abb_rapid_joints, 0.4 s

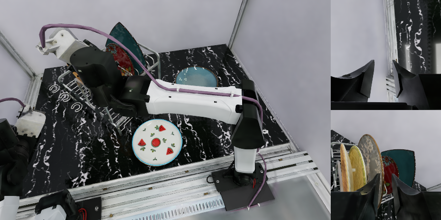R joints 67 108 104 3 52 -30, 334 107 376, 97 24 -2, 22 -82 52, 20. L joints 7 31 40 -43 -20 40, 186 412 200, 72 43 -54, -7 -74 -67, 36. Camera -120 2 716, 56 -11 -82, -20 -98 0
T_ROB_R: MoveAbsJ [66.7,108.5,104.0,2.7,52.3,-30.0], vmax, fine, tool0;
T_ROB_R: g_MoveTo 20.0;
T_ROB_L: MoveAbsJ [7.3,31.1,39.5,-43.2,-19.6,40.3], vmax, fine, tool0;
T_ROB_L: g_MoveTo 35.6;

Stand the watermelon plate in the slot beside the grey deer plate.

T_ROB_R: MoveAbsJ [73.4,105.9,107.6,-10.4,58.6,-27.5], vmax, fine, tool0;
T_ROB_R: g_MoveTo 29.8;
